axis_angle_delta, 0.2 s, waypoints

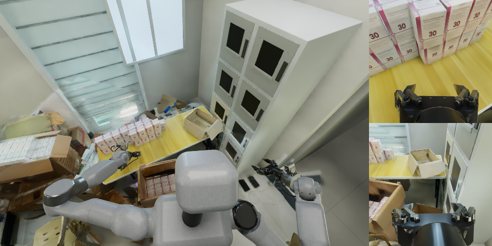R 300 -445 264, 74 32 -60, 40 -92 0, 88. L 544 380 76, 59 -4 -81, -7 -100 0, 87. Camera -119 21 1212, 63 -3 -77, -8 -100 -2

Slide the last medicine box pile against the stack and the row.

left position: 0.0 0.3 0.1; rotation: 0.36 -0.54 0.76 0.3; gripper: 8.7
